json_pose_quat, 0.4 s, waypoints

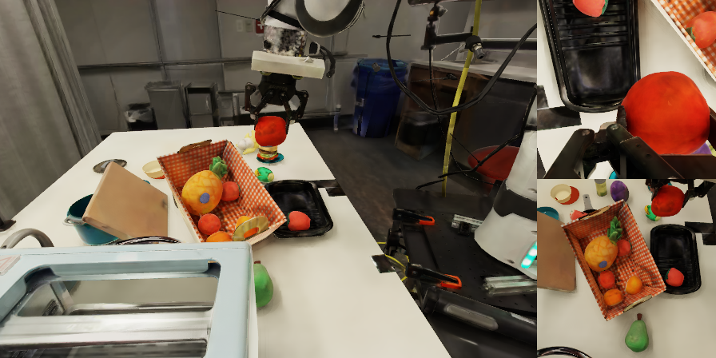R 543 -58 218, 16 -1 -99, 96 24 16, 69. Camera 391 572 434, 22 -85 -48, -97 -24 -2
{"arm": {"position": [0.543, -0.058, 0.218], "rotation": [0.068, 0.613, 0.786, 0.047], "gripper": 0.069}}

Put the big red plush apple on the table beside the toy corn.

{"arm": {"position": [0.529, -0.230, 0.213], "rotation": [0.074, 0.658, 0.748, 0.040], "gripper": 0.030}}
